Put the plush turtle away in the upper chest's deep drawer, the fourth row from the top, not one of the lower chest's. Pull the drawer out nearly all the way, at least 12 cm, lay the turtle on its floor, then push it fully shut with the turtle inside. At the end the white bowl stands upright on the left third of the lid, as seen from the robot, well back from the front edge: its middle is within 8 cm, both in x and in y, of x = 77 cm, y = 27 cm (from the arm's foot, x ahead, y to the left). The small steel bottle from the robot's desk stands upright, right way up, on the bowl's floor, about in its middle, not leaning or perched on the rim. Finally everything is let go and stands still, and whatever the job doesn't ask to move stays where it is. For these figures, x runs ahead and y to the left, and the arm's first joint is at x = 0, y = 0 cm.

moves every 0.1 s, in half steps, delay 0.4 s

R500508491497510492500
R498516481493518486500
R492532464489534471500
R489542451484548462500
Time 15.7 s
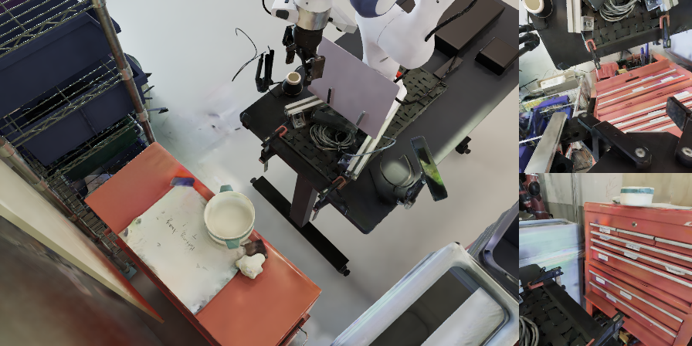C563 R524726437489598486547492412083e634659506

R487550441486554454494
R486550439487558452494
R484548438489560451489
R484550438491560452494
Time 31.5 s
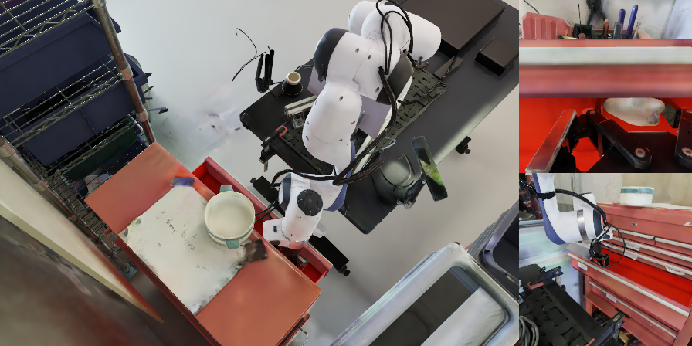C563 R516833340481596481573501432074e556683411

hold
R502478501
R502456501
R504422506501500498493
R507406510501500498493
R516404523501498498468
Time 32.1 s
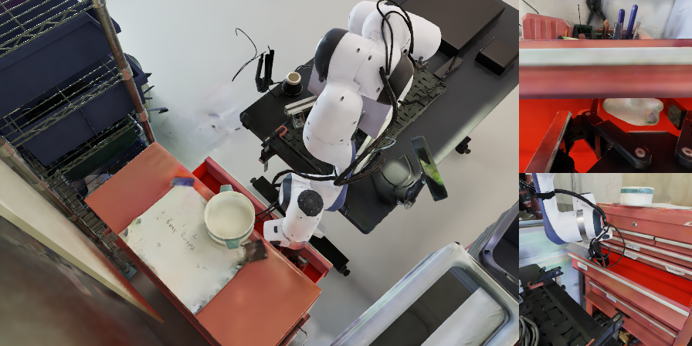C563 R516833340480596480573501432077e556682411

R529412533501498498473
R551440552501500498460
R560460567500500500460
R571492576497500503460
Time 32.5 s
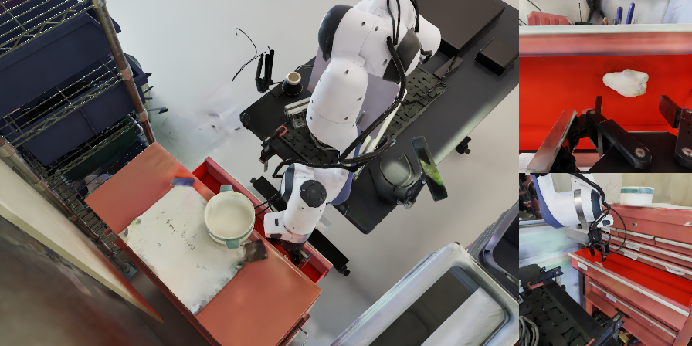C563 R517817340480596480573501432069e558671419

R568504573493500506460
R558534562495500506468
R546552548496500505476
R507556510498500504485
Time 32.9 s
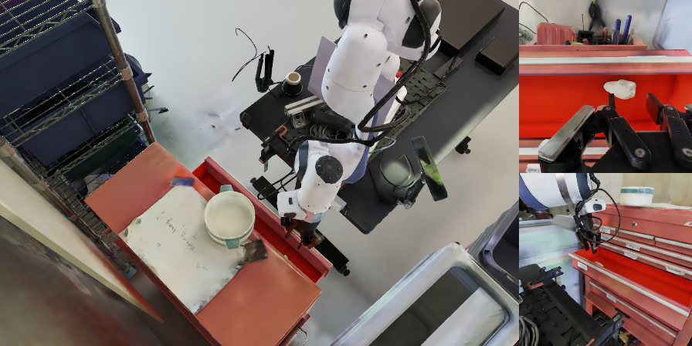C563 R527805351481596480573500432037e566659427

R478544481499500502493
R458516463
R467504467
R470502464500500500500
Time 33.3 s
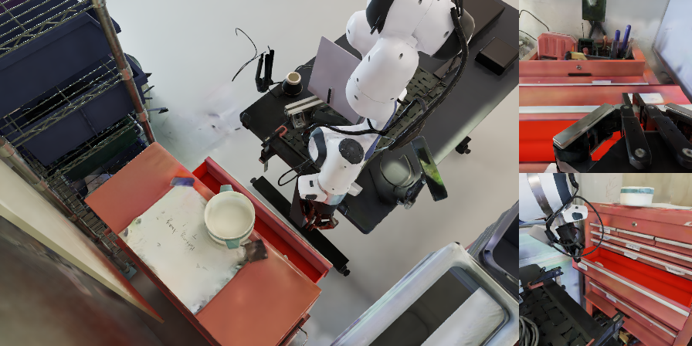C563 R539813363478595477573500432003e580660421

R460500453497500503500
R443500437490498508500
R437502431485498513500
R438502430484500515500
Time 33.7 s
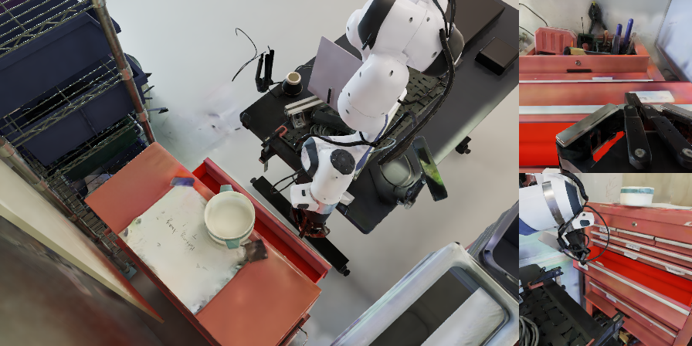C563 R533816358477595477573501432000e577665416

R440502433487500514500
R449500444491500509500
R454500452493500506500
R467500465
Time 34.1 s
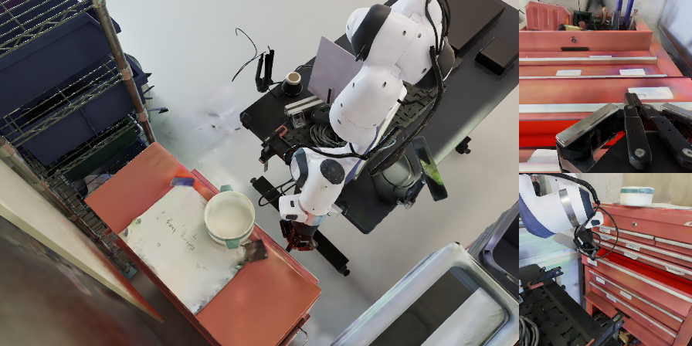C563 R521816345471591469573500432000e574671411

R477502474
R486502483
R490502489
R493502492
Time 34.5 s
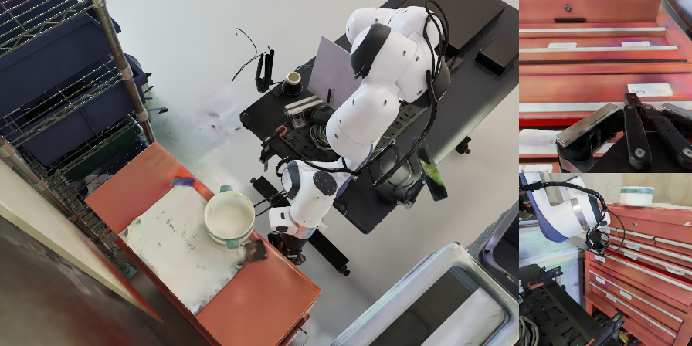C563 R511816334466587464573500432000e574678406

R494502493
R494502493
R494502493
R506502505
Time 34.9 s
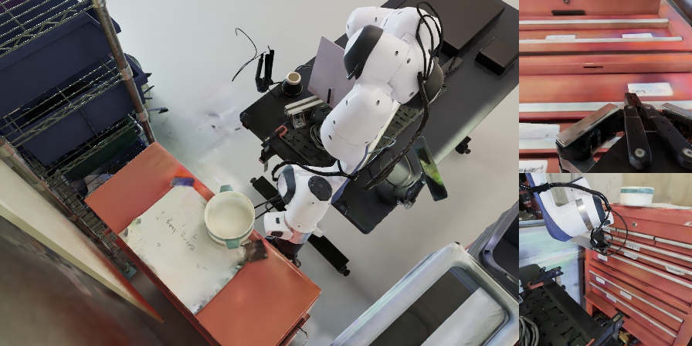C563 R509816331466587464573500432000e571680406

R517502516
R515502516
R507500508
R496498500
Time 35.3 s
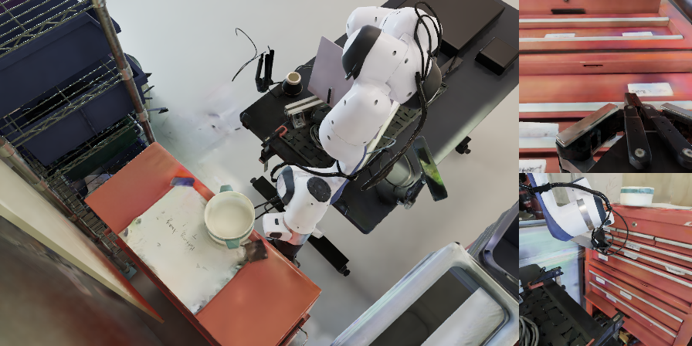C563 R508816330466587464573500432000e570680406

R497500501
hold
hold
hold
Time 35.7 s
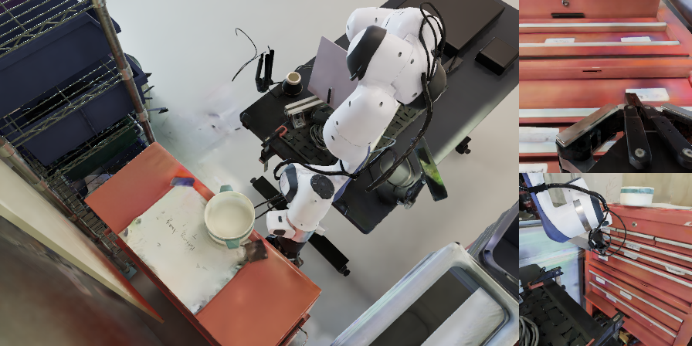C563 R510816332466587464573500432000e572679406

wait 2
R504484511
R509468519502500501500
R499428530508502502500
R489400534513504501500
R484376543516504499514
R490378555518500495505
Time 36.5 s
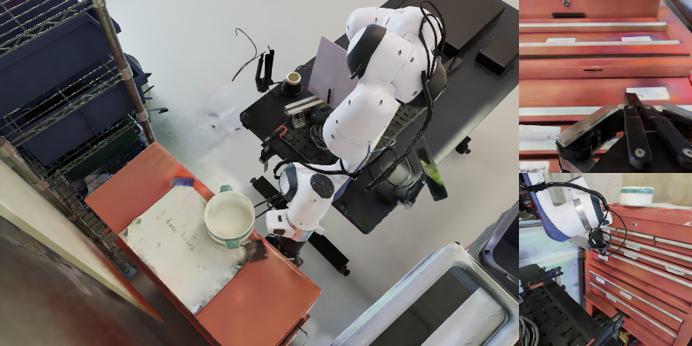C563 R511815333466587464573500432000e572677408

R497384560519496491510
R498384558518496490500
R496384557517498488515
R492384556515498487508
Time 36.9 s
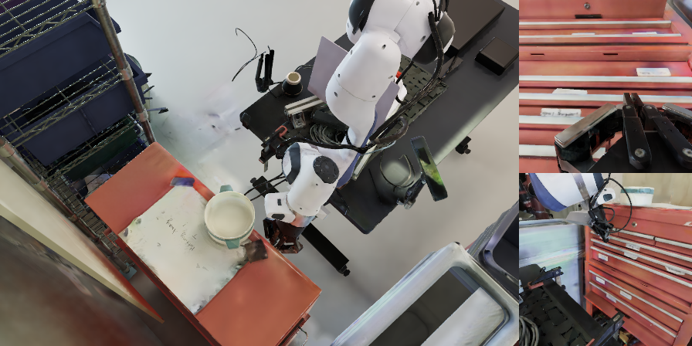C563 R508793341465590473572507431007e572659425

R481384551513496486514
R473382545511496485508
R457388531507496484515
R443390520505492485508
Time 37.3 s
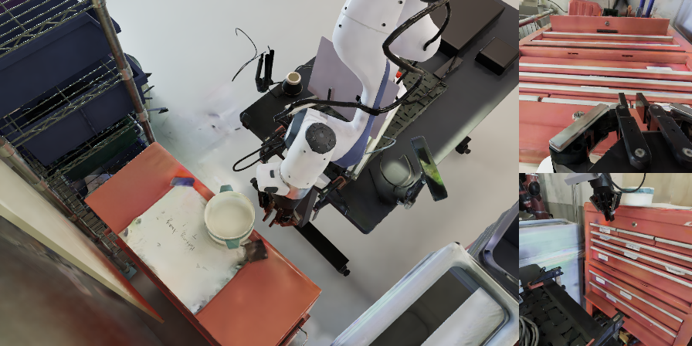C563 R506767353471594484574511433019e574645448

R412420495499488488508
R396448477495486491500
R400484463494488493500
R415494465495492496500
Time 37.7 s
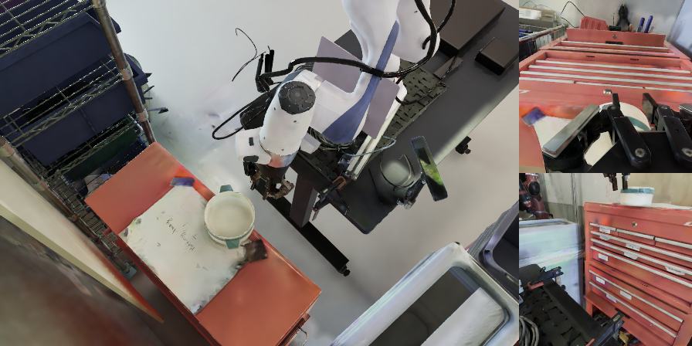C563 R498741362481598489577508437035e578642458

R446494473495494498500
R463498481497496497500
R484502491
R494502493
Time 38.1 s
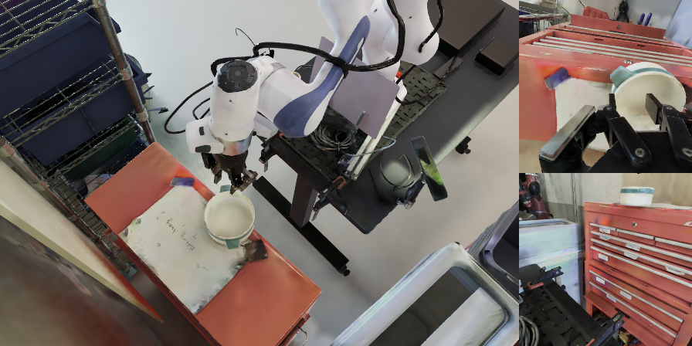C563 R478731359487598485583503444040e570645452

R503502497
hold
hold
R503504499
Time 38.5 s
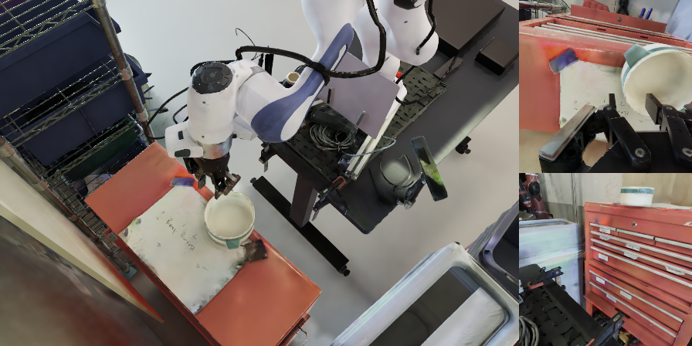C563 R471730356488598484584501446040e565648447

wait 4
R498514499
R496528498
R492550494
R490560489
R492554490
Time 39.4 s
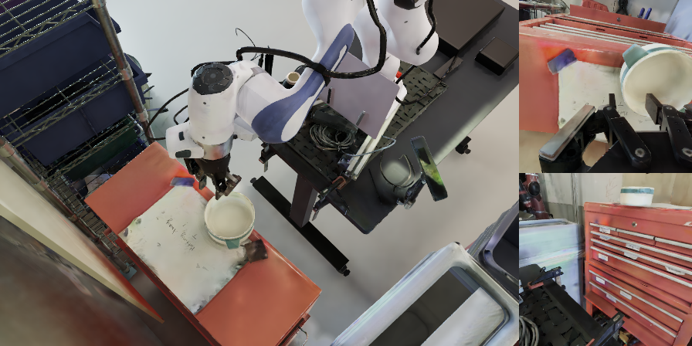C563 R471730355489598483584501446040e564648447

R493542490
R497524492
R496520494
R497510497498500499460
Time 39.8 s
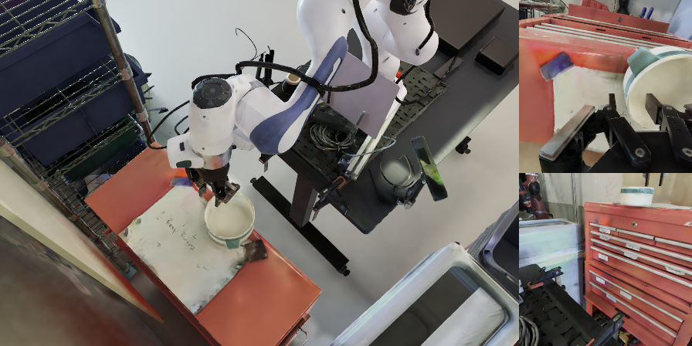C563 R470741354489598484584501446040e562650445

R499504497498500499460
R500500500500500500464
R500498500500500500472
R500500500500500500481
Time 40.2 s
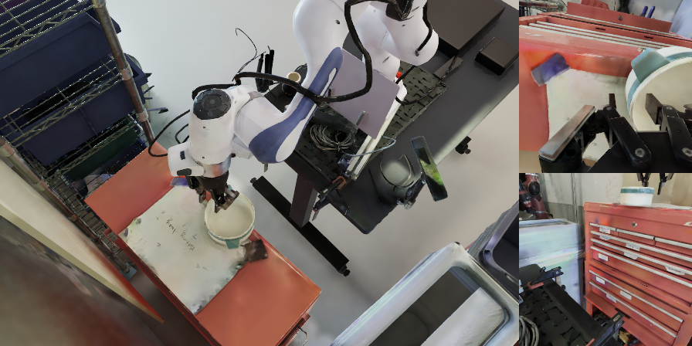C563 R470746353489598483584501446038e561652443

R500500500500500500489
R500486500500500500493
R500472500500500500493
R499460502502500501493
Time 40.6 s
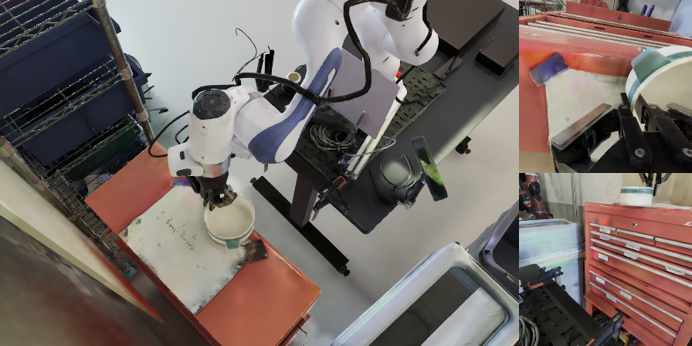C563 R469746353489598483584500445009e561652443

R499458502
R498478499
R500494500
hold
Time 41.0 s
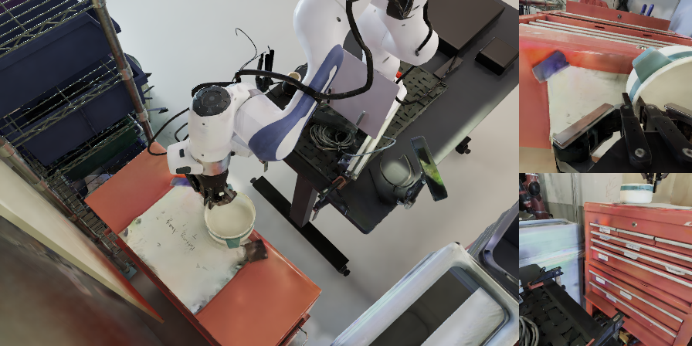C563 R470743353489598483584500446007e561651443

hold
hold
hold
R502498486
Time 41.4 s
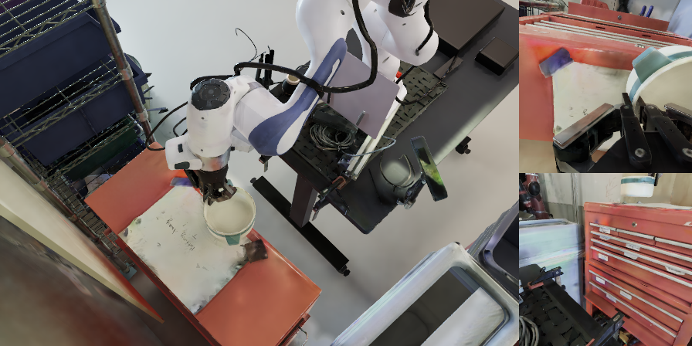C563 R470739353489598483584501446007e562650444

R505498469
R512500444
R515500430
R519500414
R521498406
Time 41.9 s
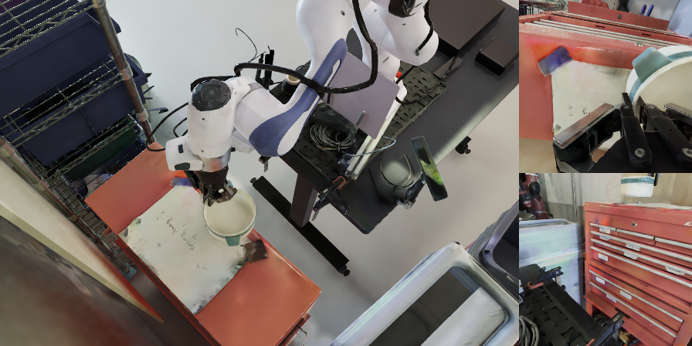C563 R470738352488598483584501446007e562651443

R522500400
R521502402
R516504413
R514506421
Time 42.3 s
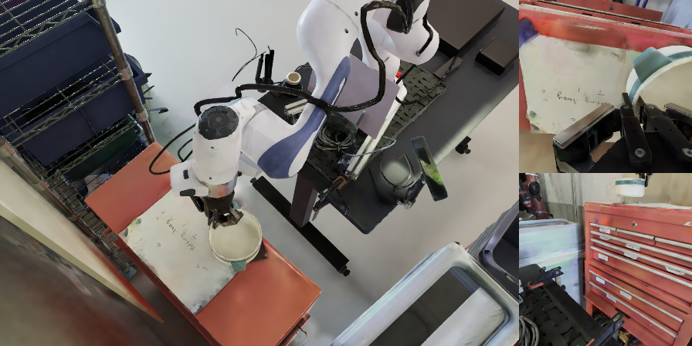C563 R473738338488598483584501446007e560655437

R513510433
R512514440
R507522461
R502528477
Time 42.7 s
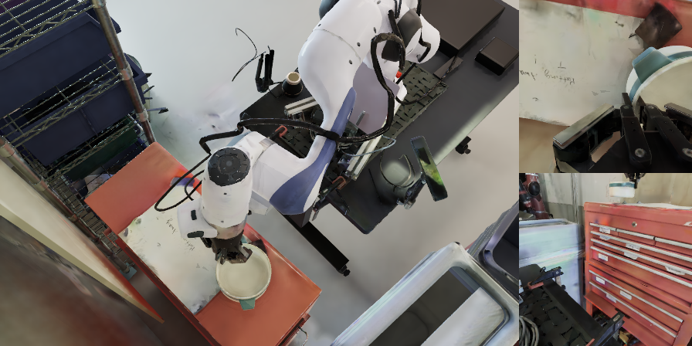C563 R479739316488598483584501446007e556666424

R502526492
R501518494
R501508498500500500529
R500502500500500500529
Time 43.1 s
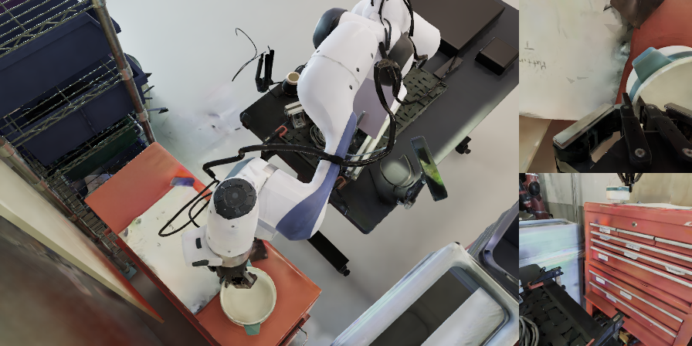C563 R481743305488598484584501445007e554675417

R500502500500500500528
R500502500500498500519
R500502500500498500511
hold
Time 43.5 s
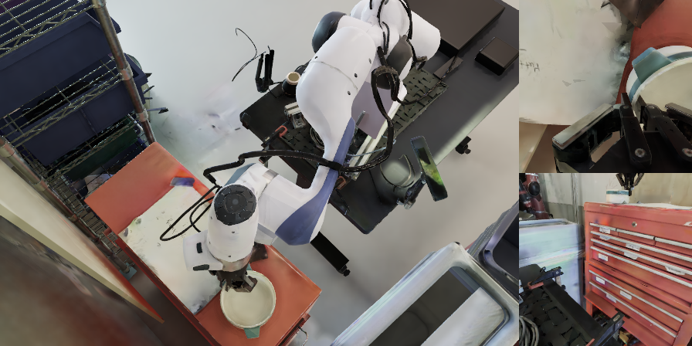C563 R481746305488598483584501445008e554677416

hold
hold
hold
R503482503
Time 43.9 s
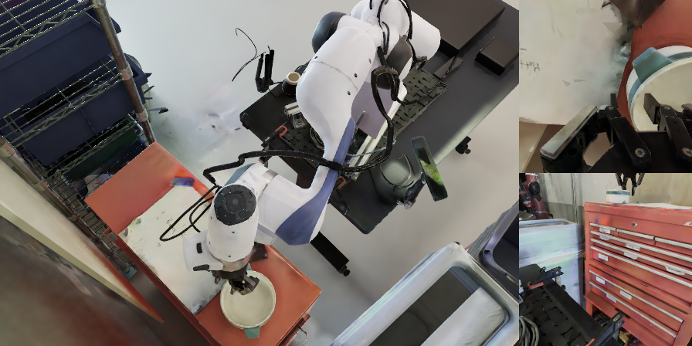C563 R481746305488598483584501446036e554677416

R504464506
R505436533500506496500
R503424556502512490500
R501436599503522479500
R501456623504530471500
R503472638504532471500
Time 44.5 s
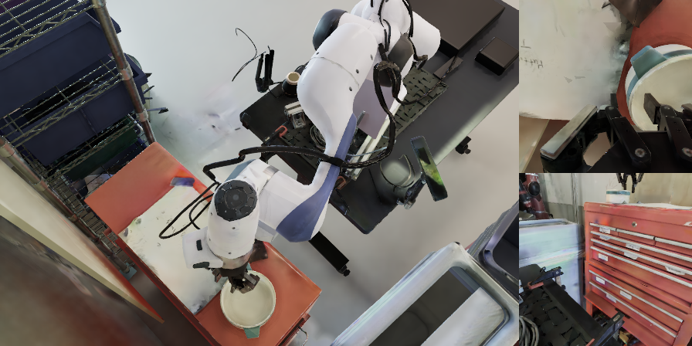C563 R482742306489598483584500445036e554674418

R511470635504532471500
R523472632504532471500
R522476635502532472500
R523482636501532474500
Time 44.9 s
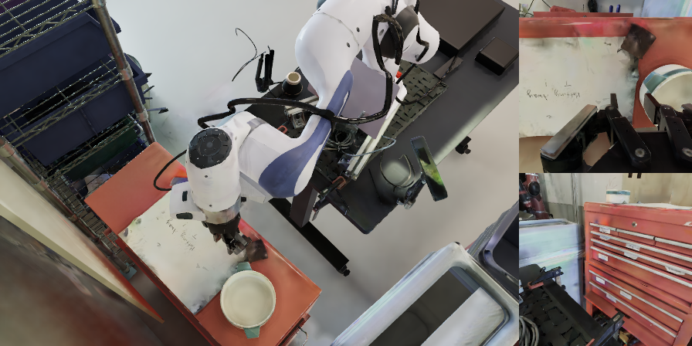C563 R481729327501599487571490431036e556663429

R529484634504532473500
R530484631503530475500
R528486632502530477500
R528490636502530477505
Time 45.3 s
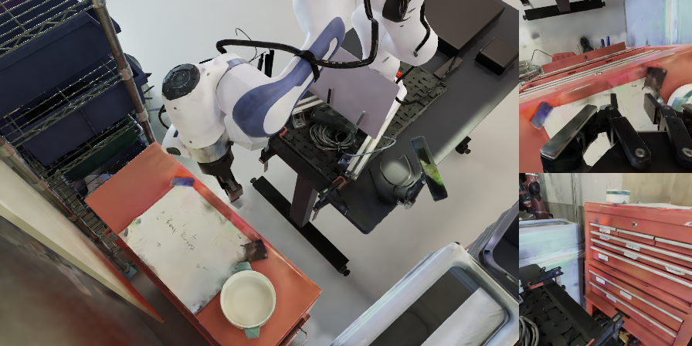C563 R484723356519597487549479415036e560651444

R529492634502528477505
R526496631501528478507
R526498631500528480500
R525500632499530482506
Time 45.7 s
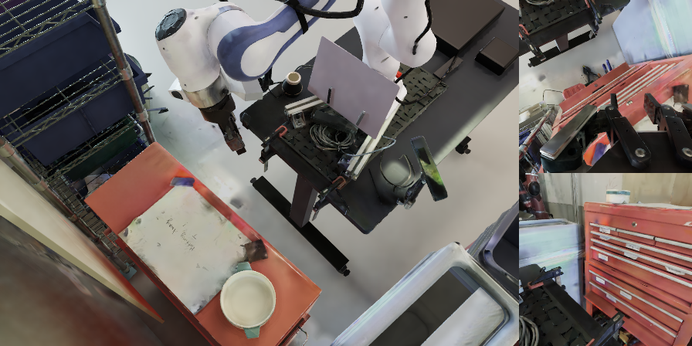C563 R489720385533593483523475406037e568644458

R523500632498530481500
R523502632497532483506
R523502632496532485500
R524504630495536487506
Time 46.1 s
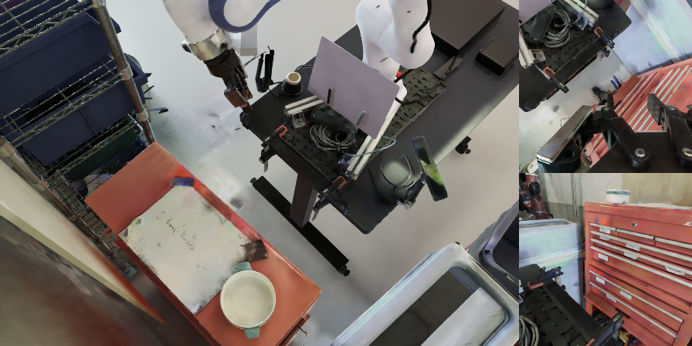C563 R494720414542587476498475403045e575641470

R523506632492538488500
R524510630491542491506
R526510631491544491500
R529518628490548493506
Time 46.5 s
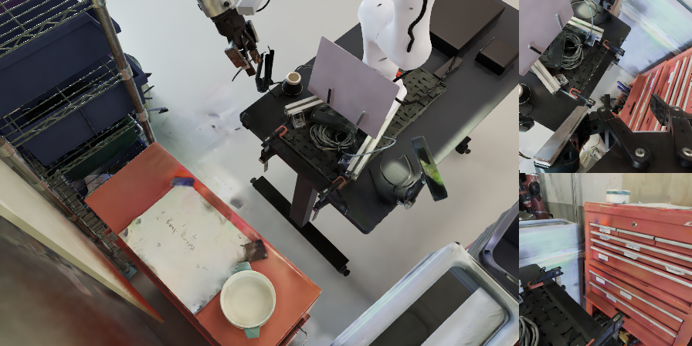C563 R498720442545581463471475408052e583640479

R530524626488548492500
R534538619487552494506
R533546614489554495500
R536570600492554494505
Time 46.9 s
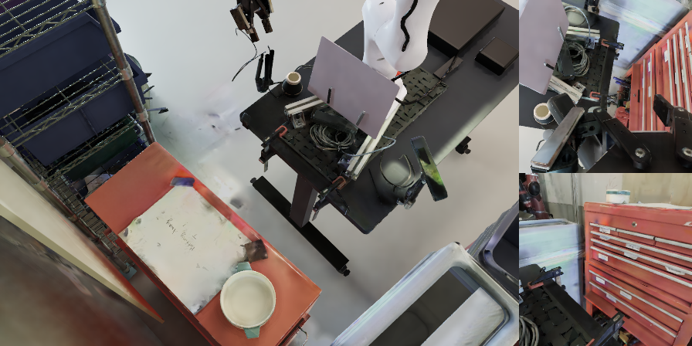C563 R503722471535575445440473425059e591640485

R535586587493554490500
R533610562495550487500
R532622545499544484500
R534630522502536481500
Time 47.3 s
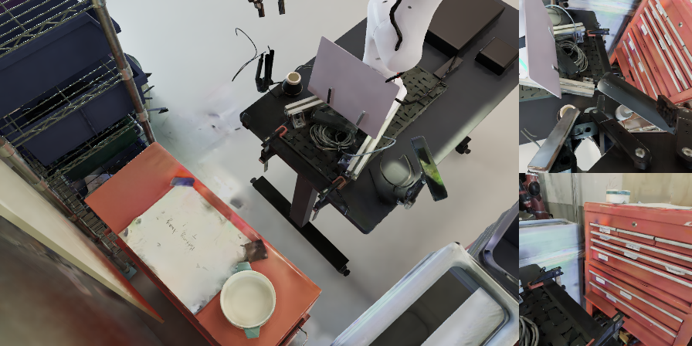C563 R510731498513569429414472457066e595640489

R536630512502532481500
R543620502502528481500
R547610499504524482500
R536584488504516486500
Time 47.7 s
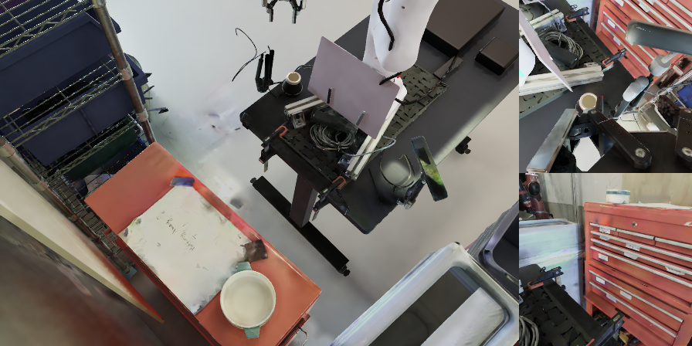C563 R518755511495568427402482491068e591641490

R528568482503512488500
R511542481502506495500
R498528481
R492510488
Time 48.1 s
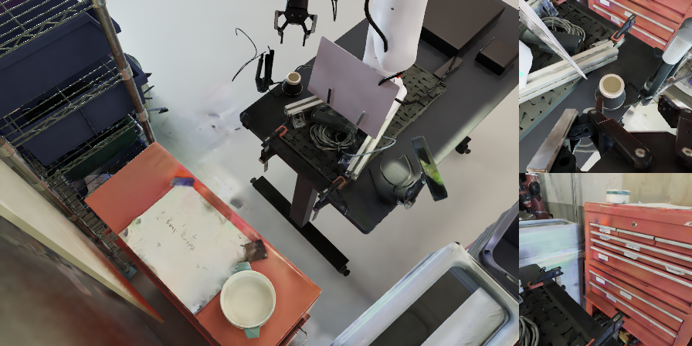C563 R528780511491571430401497510068e577642491

R497504497
hold
hold
hold
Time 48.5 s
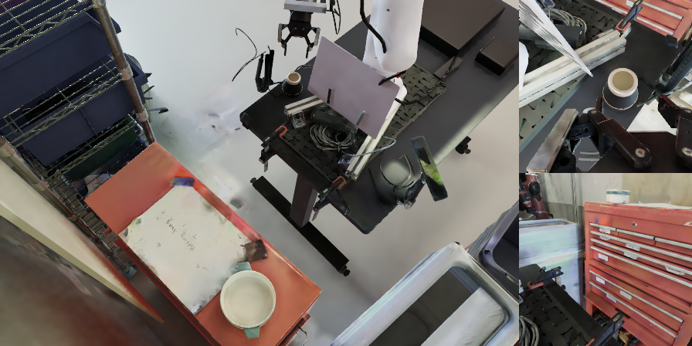C563 R530788507491572431401500513068e571643491

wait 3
R499510488
R500522476
R499542458
R496554452
R493550457
R495542467
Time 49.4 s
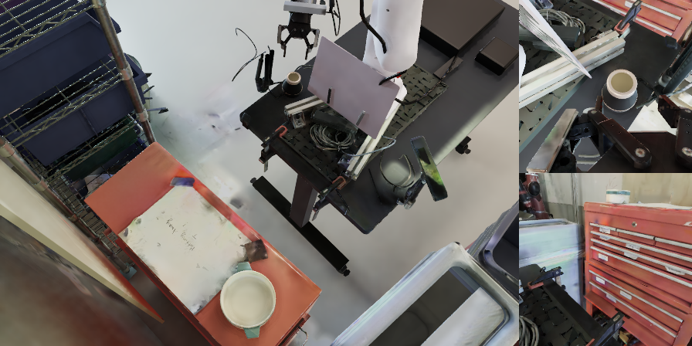C563 R529789506490572431401500514068e568644490

R497526479
R499520484
R499510493500500500460
R501506498500500500460
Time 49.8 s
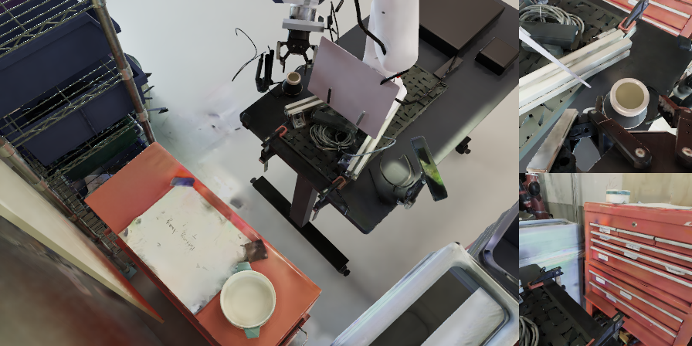C563 R529798496491572431401500513068e559647488

R501502503500500500460
R501500503500500500460
R502500501500500500460
R500502500500500500460
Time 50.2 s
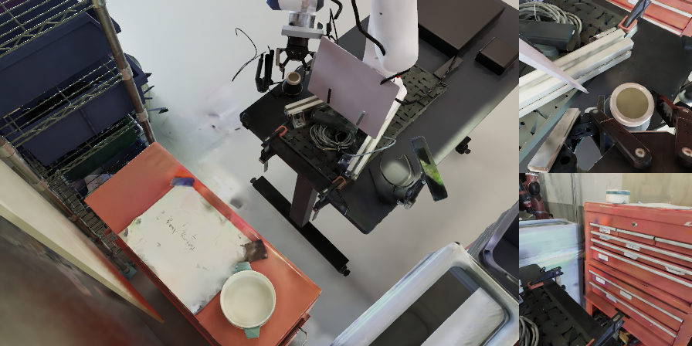C563 R528801494491572431401500513061e556648488

R501488503500500500460
R501474507
R501446516
R503428523
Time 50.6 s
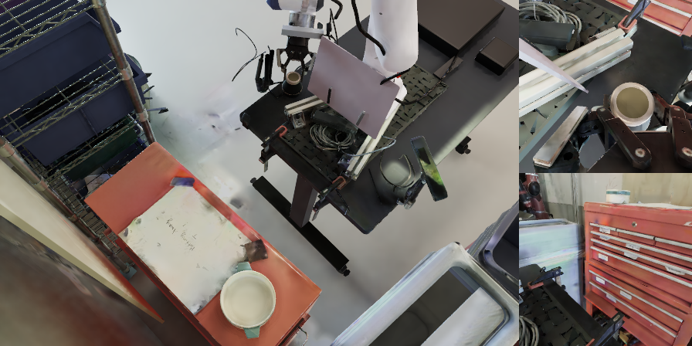C563 R528801494490572431401500513053e556648488

R502436519
R503452512
R504480502
R501494498
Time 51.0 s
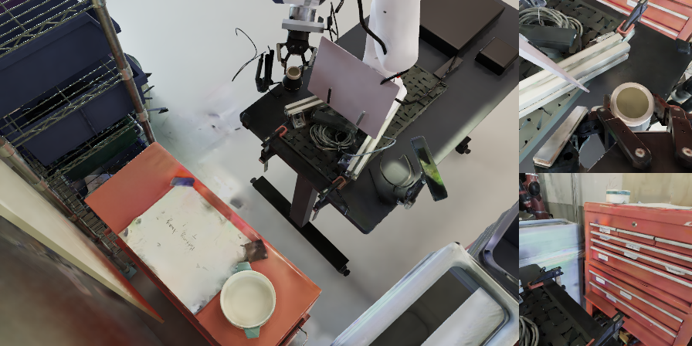C563 R528795497490572431401499513053e564645488

hold
hold
hold
hold
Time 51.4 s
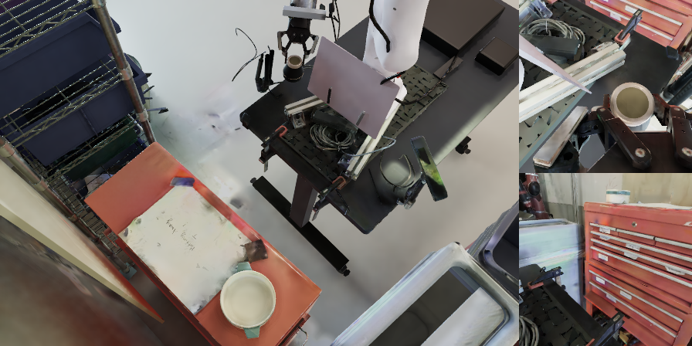C563 R528787499490572431401499513053e578642490

R498484499
R498470499
R499436517
R503414537497500503490
R513390563
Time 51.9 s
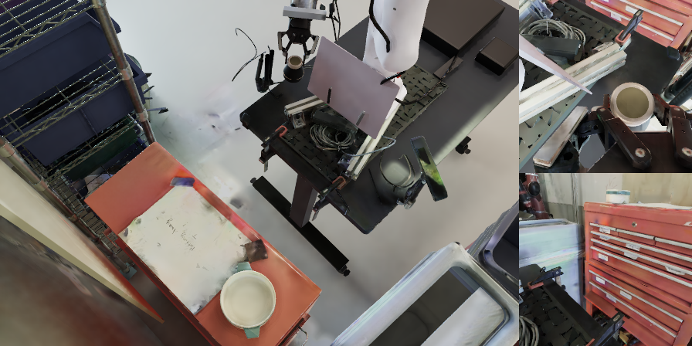C563 R529787499491572431401500513053e580641490

R521384574
R525374560502498496490
R525368538502496495490
R512368492502490495490
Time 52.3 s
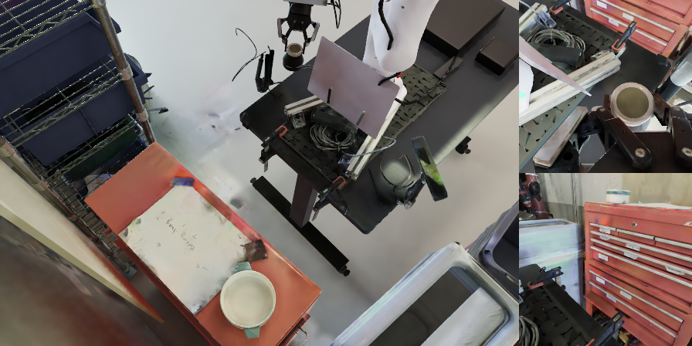C563 R528773504489571431401498513053e596641490

R500370462500486496490
R485386427500482496490
R479396416501482498490
R475410396500480500490
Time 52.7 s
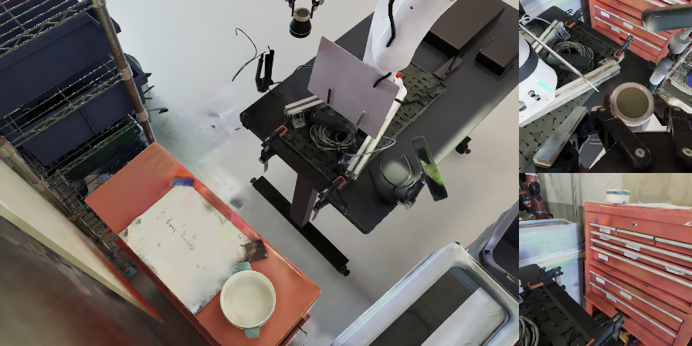C563 R532746515492572431401499511053e614643486

R477418391500480500490
R478430384501480498490
R478436380500480500490
R476448375500480500490
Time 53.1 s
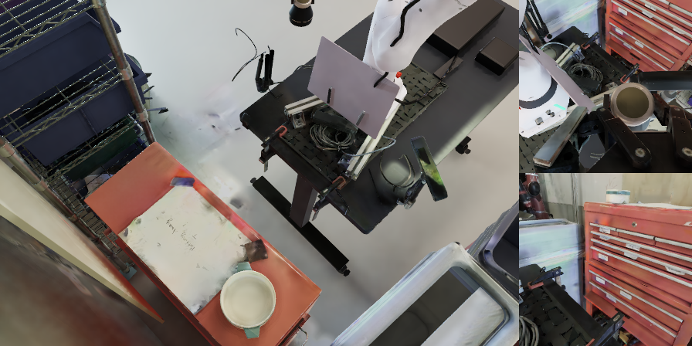C563 R529722499502572430400500497053e625646482

R475456372500482500490
R471468370499484502490
R468476369499486502490
R466486368500490500490
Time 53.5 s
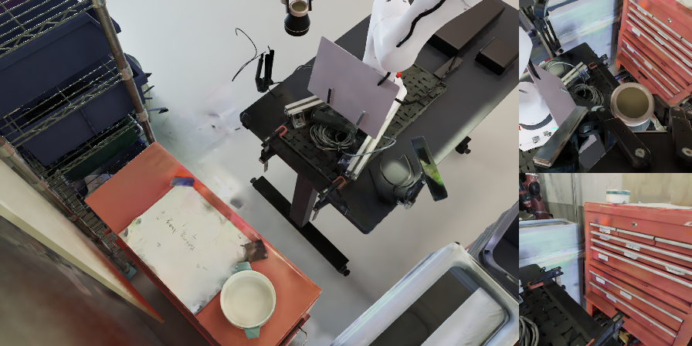C563 R525708474514572432402500480053e628648482

R465490365500490500490
R465494365499492502490
R467498366
R467502366500498500490
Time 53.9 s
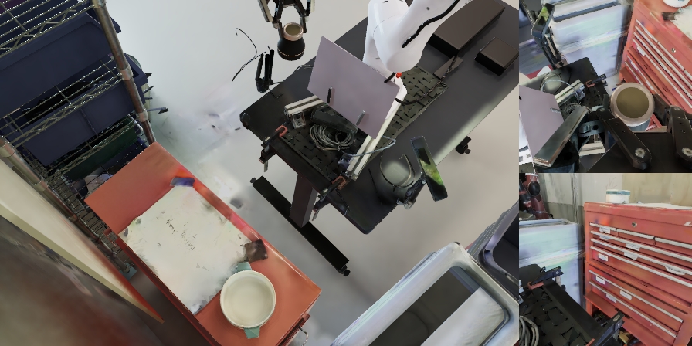C563 R520701446522572434405499468053e624646483

R469504365
R468504364
R468506364
R469504365501502498490
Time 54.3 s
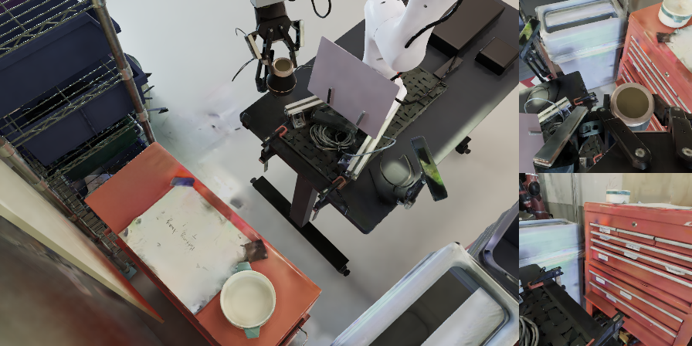C563 R513701417525572435407499463053e615643482

R468504364502504496490
R466504363501506498490
R466506363500508500490
R469506365500508500490
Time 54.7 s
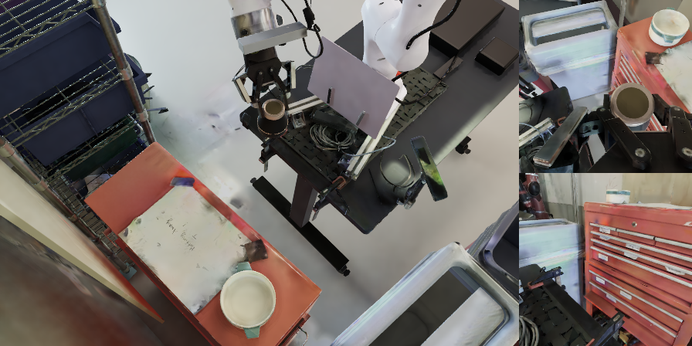C563 R507703388526572436407499462053e602640476

R469506365503508499490
R468510364503510499490
R470514363502510501490
R477520364499512502490
